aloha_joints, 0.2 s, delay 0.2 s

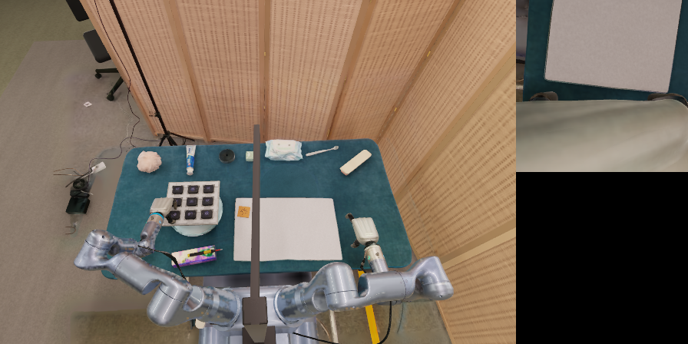R joints 5 -65 -1 -98 -85 78 -15, 287 -392 142, 23 38 -90, 95 9 29, 103, tips -24 69 138, -34 157 144, -32 80 87, -47 77 77, -62 78 66. L joints -35 -63 -5 -95 45 46 20, 407 358 106, 1 -30 -95, 100 0 1, 52, tips 1 85 127, 17 131 143, 24 77 98, 36 78 78, 52 78 69. Camera -129 -8 1287, 53 -1 -85, -3 -100 -1
[-0.605, -1.097, -0.084, -1.661, 0.782, 0.796, 0.344, 0.53, 0.001, 0.085, 0.127, 0.017, 0.131, 0.143, 0.024, 0.077, 0.098, 0.036, 0.078, 0.078, 0.052, 0.078, 0.069, 0.092, -1.136, -0.017, -1.707, -1.477, 1.357, -0.258, 1.00, -0.024, 0.069, 0.138, -0.034, 0.157, 0.144, -0.032, 0.080, 0.087, -0.047, 0.077, 0.077, -0.062, 0.078, 0.066]

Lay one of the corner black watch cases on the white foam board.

[-0.604, -1.101, -0.083, -1.651, 0.787, 0.786, 0.336, 0.22, 0.000, 0.089, 0.122, 0.017, 0.126, 0.143, 0.024, 0.077, 0.098, 0.036, 0.078, 0.078, 0.052, 0.078, 0.069, 0.092, -1.136, -0.017, -1.707, -1.477, 1.357, -0.258, 1.00, -0.024, 0.069, 0.138, -0.034, 0.157, 0.144, -0.032, 0.080, 0.087, -0.047, 0.077, 0.077, -0.062, 0.078, 0.066]
